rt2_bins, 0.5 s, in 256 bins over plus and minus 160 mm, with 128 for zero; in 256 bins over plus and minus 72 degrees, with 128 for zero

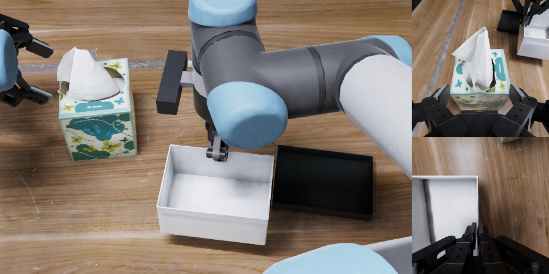R 491 -50 123, -5 -1 -100, 98 -19 -4, 3. L 614 211 168, 6 -73 -68, -100 -8 0, 85. Camera 5 -3 879, 56 -3 -83, -5 -100 0

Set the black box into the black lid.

0 147 29 128 125 134 128 255 128 128 128 128 128 128 0
